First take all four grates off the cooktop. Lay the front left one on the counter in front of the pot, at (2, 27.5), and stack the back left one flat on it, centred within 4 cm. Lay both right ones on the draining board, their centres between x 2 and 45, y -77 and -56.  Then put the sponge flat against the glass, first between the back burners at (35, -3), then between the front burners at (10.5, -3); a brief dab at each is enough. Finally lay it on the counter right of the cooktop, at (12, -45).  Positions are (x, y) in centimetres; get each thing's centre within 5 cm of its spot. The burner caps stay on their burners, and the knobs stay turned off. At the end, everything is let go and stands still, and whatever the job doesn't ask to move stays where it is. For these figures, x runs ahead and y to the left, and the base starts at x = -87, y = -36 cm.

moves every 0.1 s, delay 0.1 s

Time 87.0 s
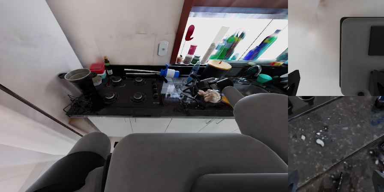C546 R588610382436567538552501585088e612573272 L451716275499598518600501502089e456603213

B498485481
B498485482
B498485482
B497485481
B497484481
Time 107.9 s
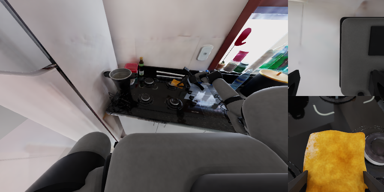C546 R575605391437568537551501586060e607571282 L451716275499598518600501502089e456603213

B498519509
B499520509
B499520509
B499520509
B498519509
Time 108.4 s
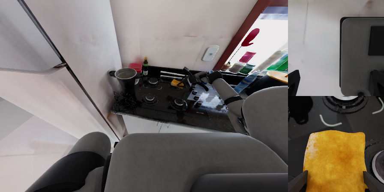C546 R575605391437568537551501586060e607571282 L451716275499598518600501502089e456603213

B498519509
B498519509
B499519509
B499520508
B499520509
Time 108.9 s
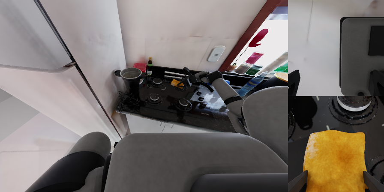C546 R575605391437568537551501586060e607571282 L451716275499598518600501502089e456603213

B499515506
B499509503
hold
hold
hold
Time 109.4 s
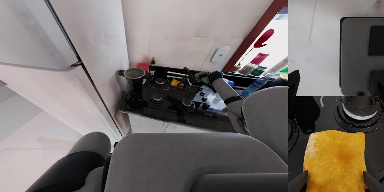C546 R575605391437568537551501586060e607571282 L451716275499598518600501502089e456603213

hold
R500500503500503500490
R500502506500507500490
R499503510500513499490
R497503513500517500490
R497505513499519500490
R498505514499519500490
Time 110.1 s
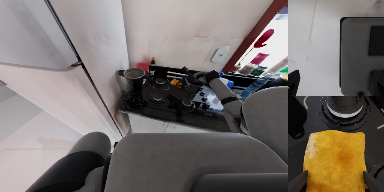C546 R576607395446569548567501574060e604574283 L451716275499598518600501502089e456603213

R497504514500518500490
R497503514500519500490
R498504513500519500490
R497504513500519500490
R498504514500519500490
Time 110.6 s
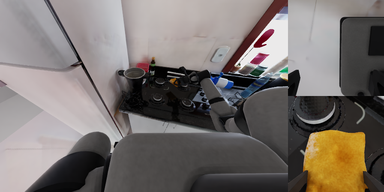C546 R575609401465570562588501548060e594581287 L451716275499598518600501502089e456603213

R498505514500519500490
R499506513499520500490
R498505513499520500490
R496508514499519500490
R495509515499518500490
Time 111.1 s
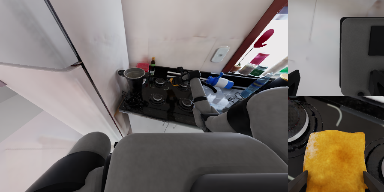C546 R575613408489571570599500516060e578586293 L451716275499598518600501502089e456603213

R495515516500514500490
R495519516501510500490
R497513509500506500490
R499511506
R500509507
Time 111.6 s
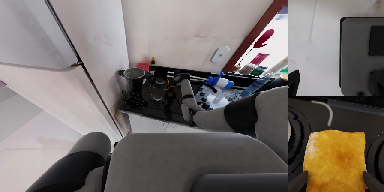C546 R573622413501572570600501498060e565584298 L451716275499598518600501502089e456603213

R501513506
R501510504
R501506503
R501503504
R501504503
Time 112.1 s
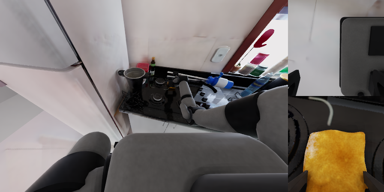C546 R573627415501571570600501497060e564583299 L451716275499598518600501502089e456603213

R502504501
R502503501
R502505501
R501507500
R501506499
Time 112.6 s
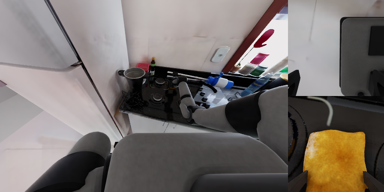C546 R573629416501571571600501497060e564582300 L451716275499598518600501502089e456603213

R501503499
R501503499
R501503498
R501503498
R501502498
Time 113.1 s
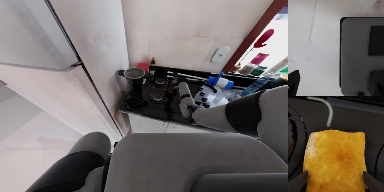C546 R573629416502570571600500497060e564582300 L451716275499598518600501502089e456603213

R501502499
R501502499
R501502498
R501502498
R501502499
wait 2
R500491495
R499480492
R494478481
R489477475
R489483471
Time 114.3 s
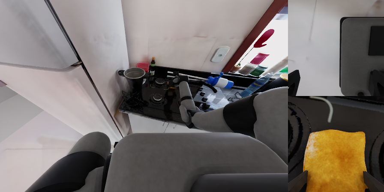C546 R572624411503571570600500496060e563587295 L451716275499598518600501502089e456603213

R490493468
R489496466
R487497465
R490498477
R490497478
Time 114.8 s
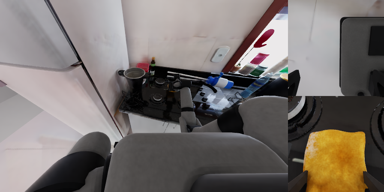C546 R569622394503571570600500495060e562599282 L451716275499598518600501502089e456603213

R488494472
R486493466
R490499477
R490499477
R488495472e491510476
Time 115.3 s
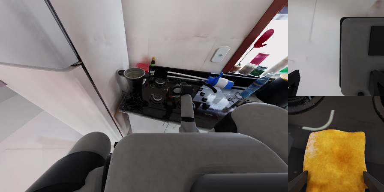C546 R565622381504571570600500495060e561606271 L451716275499598518600501502089e456603213

R486494467e489510471
R491499479
R490501485
R492502487
R491504485
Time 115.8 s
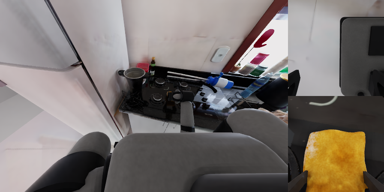C546 R562623368503572570600500495060e558609261 L451716275499598518600501502089e456603213

R495502490
R497500496
R498501499
R498502499
R498501499
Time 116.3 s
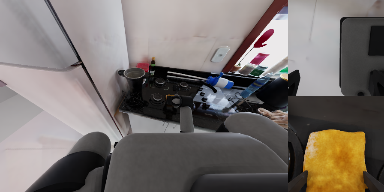C546 R560628364502572570600501496060e557611255 L451716275499598518600501502089e456603213

R498500502
R498502502e495500497
R498504502e495500497
R497504501
R496501501
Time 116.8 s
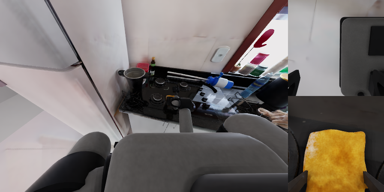C546 R561629364504570571600499495060e556611253 L451716275499598518600501502089e456603213

R496501501
R496501501
R496501501
R496501501
R496501501
R496501501
R496501501
R497491502
R498480504
R502460506
R505444510
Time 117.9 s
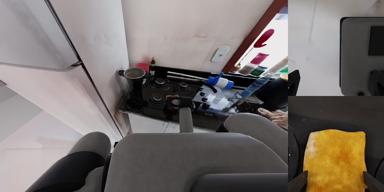C546 R561628363504573568600499495060e557611255 L451716275499598518600501502089e456603213

R518450508505498501490
R526471501504498501490
R531489492
R528493492
R529491492502498501490
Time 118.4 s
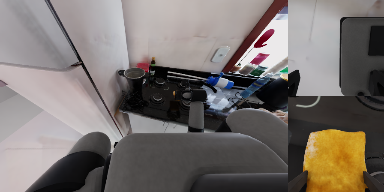C546 R574614363504572569600500495060e565609260 L451716275499598518600501502089e456603213

R531494492
R519494496
R516495496501497500490
R519494495502496501490
R534493491
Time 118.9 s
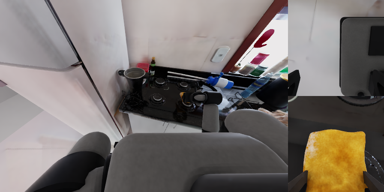C546 R589614358504572569600500494060e576608256 L451716275499598518600501502089e456603213

R514495496502497500490
R514495497501497501490e521492491
R520496495501497502490e525489488
R538495491
R517497496
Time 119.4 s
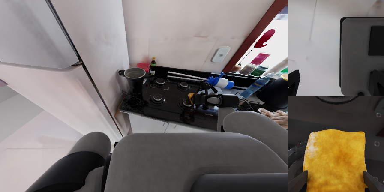C546 R604614354504571570600500494060e587605250 L451716275499598518600501502089e456603213

R514497497501497501490
R521496495502497501490
R533497491
R515498496e519487490
R515496497501497501490e520486490
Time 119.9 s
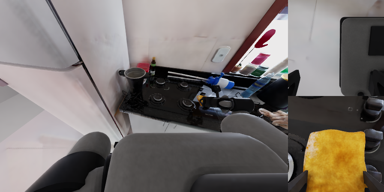C546 R617614350504571570600500494060e594601244 L451716275499598518600501502089e456603213

R525495495
R534496491
R515498496
R515497497
R521495497501497501490
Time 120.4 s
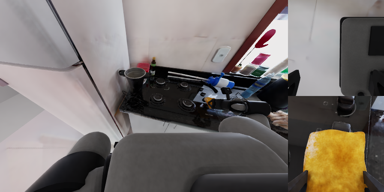C546 R630615346504571570600500494060e601596239 L451716275499598518600501502089e456603213

R532496492
R517496497
R516497497
R523495496
R534496493
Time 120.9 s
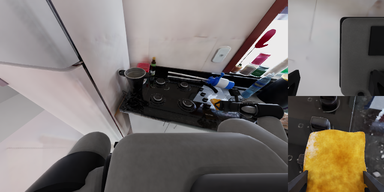C546 R643615343503571570600501495060e605592236 L451716275499598518600501502089e456603213

R519496497
R516499498
R521501497
R525502495
R514508498
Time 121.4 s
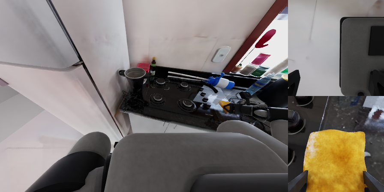C546 R657617339503571570600501494060e608588235 L450716275499598518600501502089e456603213

R506511502
R504513502
R501507503
R498504504
R497504506
